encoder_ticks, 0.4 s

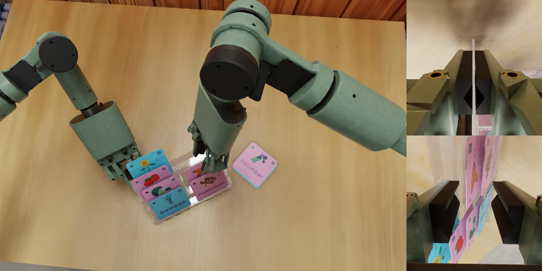R joints -19 100 46 -62 -111 -105 -43, 386 72 142, -27 17 -95, -87 -47 16, 27. L joints 38 73 -45 -66 -95 102 -79, 350 231 34, -61 -34 -72, 48 -88 0, 2. Camera 247 49 781, 28 4 -96, 3 -100 -3
1836,3190,2567,1341,785,852,1558,27,2478,2874,1532,1300,967,3214,1155,2

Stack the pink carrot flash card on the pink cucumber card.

1839,3188,2540,1335,792,864,1572,30,2474,2879,1533,1302,968,3212,1149,0
